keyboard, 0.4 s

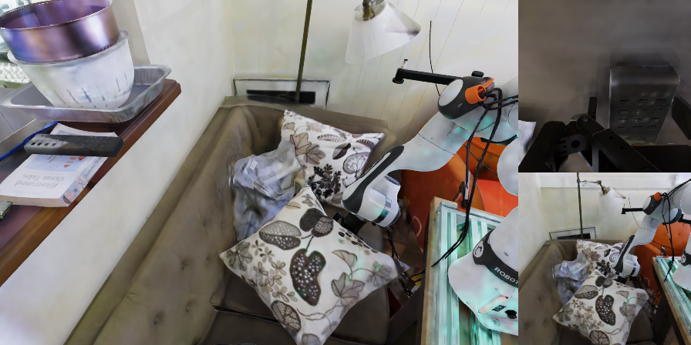R 310 990 652, -40 91 -11, 40 7 -91, 73. Camera 989, 0 68 73, 100 0 0

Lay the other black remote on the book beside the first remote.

> x44
